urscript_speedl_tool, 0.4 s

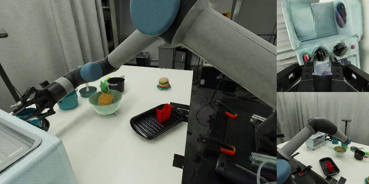R -411 273 378, -45 20 -87, 26 96 9, 30. Camera 421, -2 46 89, 100 4 0

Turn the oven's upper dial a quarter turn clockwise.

speedl(in_tool([-0.012, -0.070, -0.116, -0.01, -0.01, 0.00]), a=5)
rq_move(39)
